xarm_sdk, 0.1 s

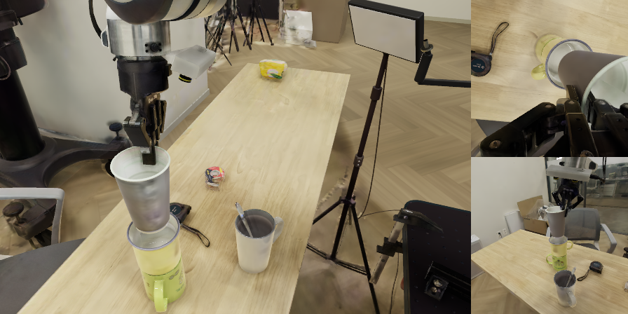R 641 -24 318, -5 20 -98, -23 95 21, 7. Camera 346 368 663, 27 -76 -59, -94 -34 0
arm.set_servo_cartesian([641.2, -23.6, 318.1, 167.9, -0.2, -166.6])
arm.set_gripper_position(74)

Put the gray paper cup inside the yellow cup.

arm.set_servo_cartesian([643.8, -23.2, 307.8, 167.9, -0.2, -166.5])
arm.set_gripper_position(71)
